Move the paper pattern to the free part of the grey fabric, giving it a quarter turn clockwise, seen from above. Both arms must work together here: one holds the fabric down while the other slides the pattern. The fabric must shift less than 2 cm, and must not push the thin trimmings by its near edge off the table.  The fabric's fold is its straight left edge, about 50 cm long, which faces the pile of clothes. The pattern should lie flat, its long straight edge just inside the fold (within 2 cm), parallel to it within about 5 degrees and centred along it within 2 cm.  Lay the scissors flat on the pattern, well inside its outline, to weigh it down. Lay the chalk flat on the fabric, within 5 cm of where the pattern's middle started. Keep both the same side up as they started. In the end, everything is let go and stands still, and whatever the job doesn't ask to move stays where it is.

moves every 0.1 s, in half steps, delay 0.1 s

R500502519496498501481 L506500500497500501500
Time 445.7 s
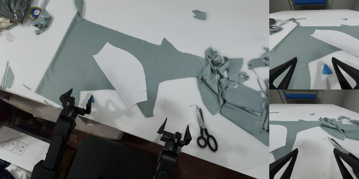C581 R551746251531533589595497468099e524746136 L438753286528539588595501469100e391746175

R501506536491494501481 L511496506496500501500
R504504585487486502491 L531496508492502504500
R501506620480480504500 L551492512488504504500
R508508642475480505500 L574484518484506503500
R510512644473480504500 L577482521483506507500
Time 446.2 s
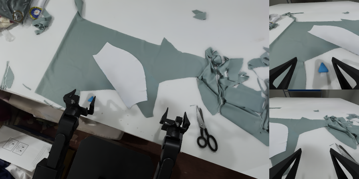C581 R551746271519545587598498479080e531743155 L444754285527551582594503467100e395747179

R508522642469480505500 L582488519481508506500
R509528640467480504500 L580494518479508508500
R511530638469480505500 L578496519479506508500
R508534635467480506500 L580496520479506508500
R512560599473488504500 L583496517477506507500e548484577
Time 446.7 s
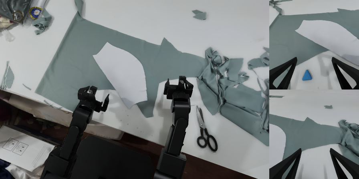C581 R553747307503563578600498498080e543727189 L461754288526569568592503461100e408747194

R503582568482494505500 L582496519477506507500e543480581
R497600522482498503500 L580496520478510510500
R499608491482498503500 L579498517478508510500
R498580480487498500500 L582498514476508509500
R500550481490500499500 L582500514476506509500e551460576
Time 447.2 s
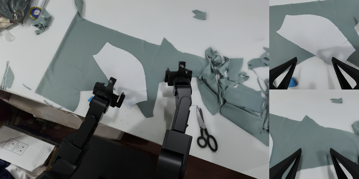C581 R554761317499567574600501501080e545712206 L477754290524583551590501456100e419742208

R494518492 L579500517478506510500e545454580
R492526487 L574504518479510514500
R491532482 L563522514482504509500
R489544475 L558536509488504504500
R488550471 L532544500492502504500e506482527
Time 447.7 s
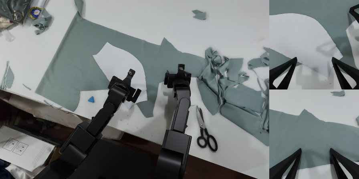C581 R553766315499567574600501500080e545712205 L495757293520592534588499452100e431734223

R489554469494498498500 L511540499494500504500e487488525
R489554469492498499500 L492520512502502507500
R490558465489498501500 L488510517
R490558465489498501500 L494500513
R490558465487498500500 L497496510e491492516
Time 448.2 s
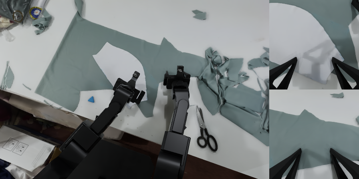C581 R553766315500564577600500500080e544714204 L498764292519593531587499451100e431732225

R490558465487498500500 L497494510e492492516
R490558465487498500500 L493492515505500504500
R490558465487498500500 L493492515
R490558465487498500500 L496492513
R490558465487498500500 L494494511
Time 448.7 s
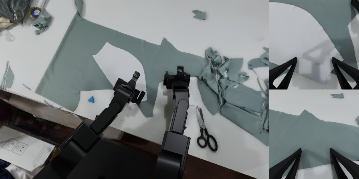C581 R553766315500564577600500500080e544714204 L498763292519593531587498451100e430732226

R490558465487498500500 L496498507
R490558465487498500500
R490558465487498500500
R490558465487498500500
R490558465487498500500
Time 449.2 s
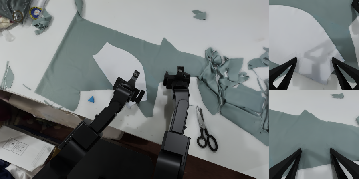C581 R553766315500564577600500500080e544714204 L497763293519593532587499451100e430731226

R490562461487498500500 L500518500
R490566459487498500500 L500534500
R489572456485498499500 L495544490
R490576455485498501500 L492542480
R490576455485498501500 L487534483e474504502
R490576455483498501500 L479538480497502503500e469504505
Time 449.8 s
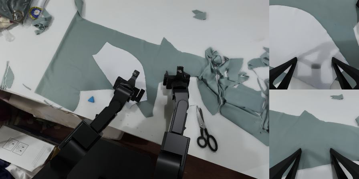C581 R553766315500562578600500500080e544715204 L497766295520592535588499452100e429731227

R490576455483498501500 L466534493498510508500
R490576455483498501500 L458532501494510506500
R490576455483498501500 L438532515492514506500
R490576455483498501500 L425532524491516508500
R490576455481498500500 L412532532492514510500
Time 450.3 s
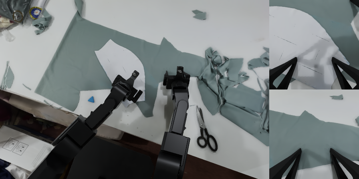C581 R553766315500562578600500500080e544715204 L493766297525591532578500438099e421729232

R490576453481498500500 L414534531493514508500
R490576453483498501500 L415534527491514508500
R490576455483498501500 L413534526491512510500
R490576455483498501500 L409534527491512510500
R492576453481498500500 L410534523491514508500e440474522
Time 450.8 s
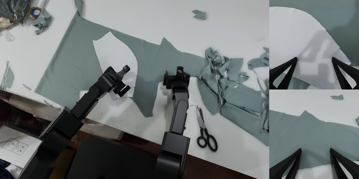C581 R553766315500562578600500500080e544715204 L481766304529592526564501423100e409724238

R492576453481498500500 L407534520493514508500
R492576455483498501500 L408534516494516513500
R492576455483498501500 L419534509491516510500
R492576453481498500500 L418534507491516510500
R492576453481498500500 L410534504492514510500
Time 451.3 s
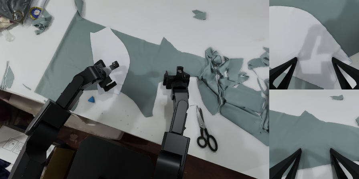C581 R553766316500562579600500501080e544715204 L468766310532593520550501414100e398718244

R492574453481498500500 L409534502492514510500
R492576453481498500500 L410534498490516511500
R492576455483498501500 L409536495490516511500
R492576453483498501500 L408534493492516510500
R492576453481500500500 L405536488492516512500
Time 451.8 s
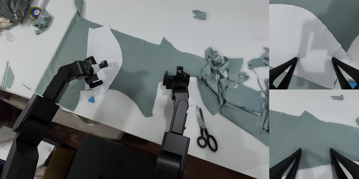C581 R553766316499562579600500501080e544715204 L452766312534593513531502405100e389710247

R492576453481500500500 L406536486492516512500
R492576453483498501500 L404536485492516512500
R492576453483498501500 L401536482491516514500
R492576453483498501500 L399536480491516514500
R492576453481498500500 L406536478491514514500
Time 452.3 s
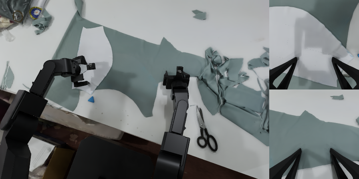C581 R553766315499562578600500501080e544715204 L438766311534594506513502401100e382703249

R492576453481500500500 L409536476491512514500
R492576453483500501500 L421536478492510512500
R492576453483498501500 L427536478492506512500
R492576453483498501500 L440536478493504515500
R494576454483500501500 L448536479492502512500
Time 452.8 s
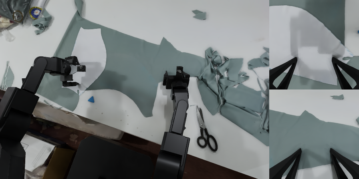C581 R552766315499562578600500501080e544715204 L427766311532595502500502400100e377698251

R492576453483500501500 L459536478492500510500
R492576453483498501500 L461536479492496512500
R492576453483498501500 L463536477492496510500
R494576454483500501500 L465536478493498508500
R492576453483498501500 L468536477493498508500
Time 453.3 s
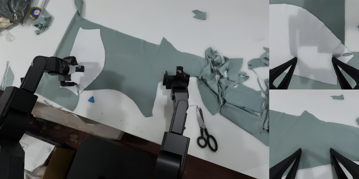C581 R552766315499562578600500501080e544715204 L426766311531595501499502400100e377697251

R492576453483498501500 L468536477492498510500
R494576454483500501500 L468536477492498510500
R492576453481500500500 L470536477493498508500
R492576453481498500500 L454528487493500508500
R494576454483498501500 L441522495495504509500
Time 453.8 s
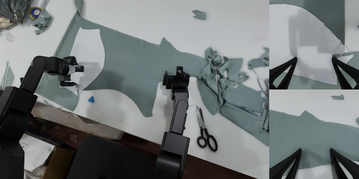C581 R552766315499562578600500501080e544715204 L426766311533595501498502400100e377695252

R494576454483500501500 L420524505494504513500
R494576454483500501500 L413524509494504511500
R492576453481498500500 L412524513494504513500
R492576453481498500500 L415524510494504511500
R494576454483500501500 L429524504494502513500
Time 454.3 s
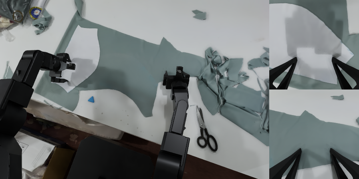C581 R552766316499562578600500501080e544715204 L414766315531595498489501401100e379686257

R494576454483500501500 L454526498495502509500
R494576454481498500500 L478520495498500508500
R494576454481498500500 L485514495499498508500
R494576454481500500500 L491506495
R494576454481500500500 L492496498
